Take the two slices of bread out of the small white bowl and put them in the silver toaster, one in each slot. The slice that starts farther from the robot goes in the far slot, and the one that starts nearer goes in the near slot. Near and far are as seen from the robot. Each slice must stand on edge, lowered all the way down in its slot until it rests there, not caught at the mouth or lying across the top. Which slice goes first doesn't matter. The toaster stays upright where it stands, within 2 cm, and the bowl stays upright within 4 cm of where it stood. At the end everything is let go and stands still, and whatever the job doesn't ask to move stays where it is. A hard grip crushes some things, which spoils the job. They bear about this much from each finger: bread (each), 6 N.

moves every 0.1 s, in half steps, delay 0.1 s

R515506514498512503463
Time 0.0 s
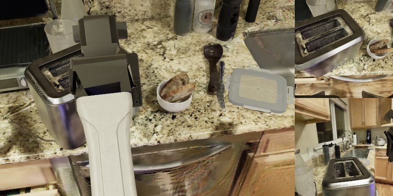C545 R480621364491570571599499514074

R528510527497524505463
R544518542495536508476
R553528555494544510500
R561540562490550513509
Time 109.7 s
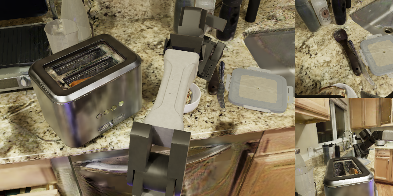C545 R531645421533562571587510451068

R479556522495524508500
R490546515494518506500
R494534510496512502500
R489526514499506502500
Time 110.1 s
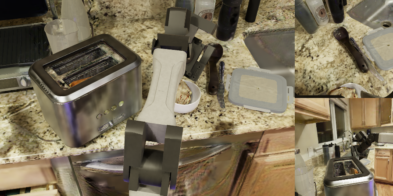C545 R527649424538563568581514442068

R482530514
R478532517
R479536518
R481538519
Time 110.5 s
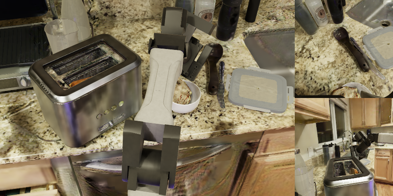C545 R525649424539563568579514441068

R487538518
R491538518
R495536516
R496534514
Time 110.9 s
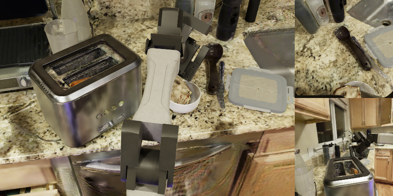C545 R524650425539563567579514441068

R496530514
R495530516
R496528514
R497520512
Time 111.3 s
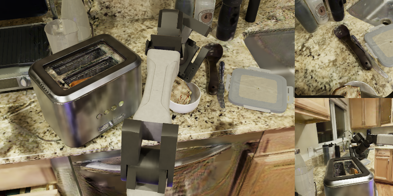C545 R524652425539564566579513440068

R497504508
R500494507
R501494503
hold
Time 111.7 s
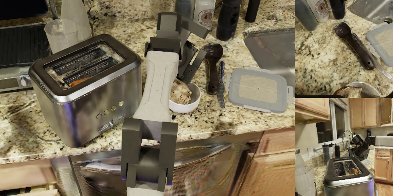C545 R523654427539564566579513441068

hold
hold
R500496496
R499496497
